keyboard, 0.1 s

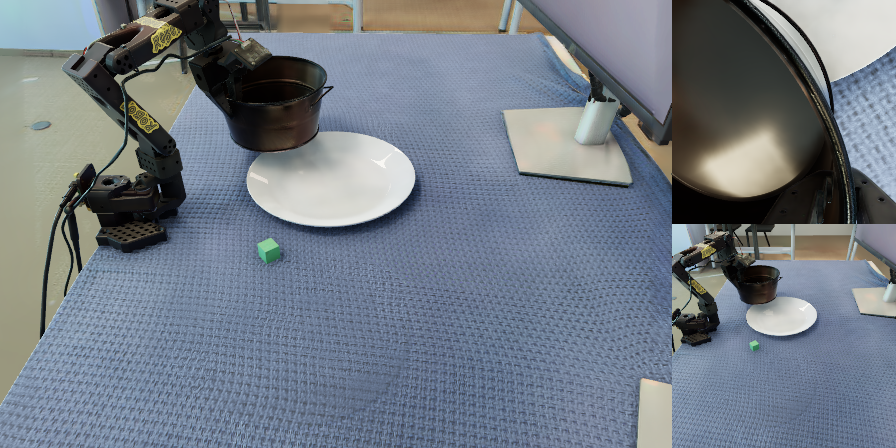R -146 350 706, 14 98 13, -62 19 -76, 3. Camera 461, -1 63 78, 100 2 0

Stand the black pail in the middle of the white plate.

> d8 s8 e4 x3
